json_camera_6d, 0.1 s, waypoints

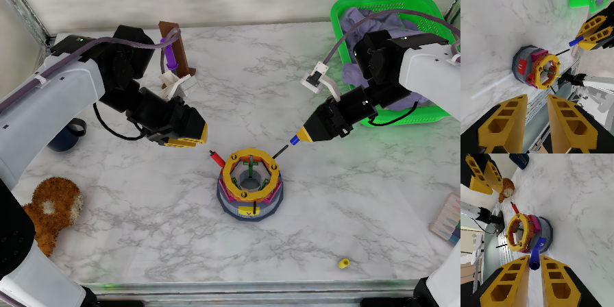R 142 -39 648, -75 43 50, 38 -34 86, 13. L -61 -23 619, 70 45 56, 68 -16 -72, 26. Camera 696, -5 -45 -89
{"right": {"position": [0.142, -0.039, 0.648], "rotation": [-0.539, -0.837, -0.094, 0.380, -0.341, 0.860], "gripper": 0.013}, "left": {"position": [-0.061, -0.023, 0.619], "rotation": [0.232, -0.880, 0.414, 0.680, -0.157, -0.716], "gripper": 0.026}}

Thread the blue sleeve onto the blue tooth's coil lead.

{"right": {"position": [0.139, -0.041, 0.634], "rotation": [-0.522, -0.838, -0.158, 0.355, -0.382, 0.853], "gripper": 0.000}, "left": {"position": [-0.061, -0.023, 0.619], "rotation": [0.235, -0.880, 0.413, 0.678, -0.156, -0.719], "gripper": 0.027}}
